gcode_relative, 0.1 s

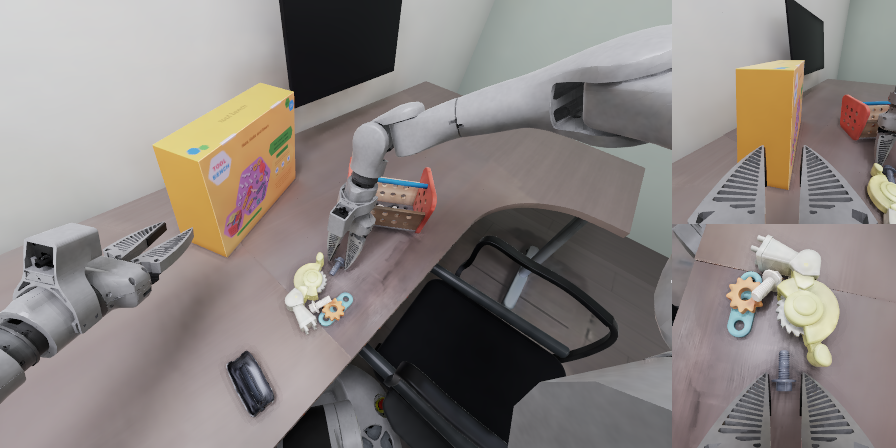R 445 -129 26, -16 14 -98, 67 74 0, 40. L 417 211 216, 87 -34 -35, -37 -93 0, 46. Base. Head -12 48. Camera 48 11 625, 65 -19 -74, -19 -98 9

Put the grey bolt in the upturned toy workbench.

T1 G91 G1 X0.0 Y0.1 Z-0.3 A0.1 B0.1 C-0.1 S34.0
T2 G91 G1 X0.0 Y0.0 Z0.0 A0.0 B0.0 C0.0 S48.1
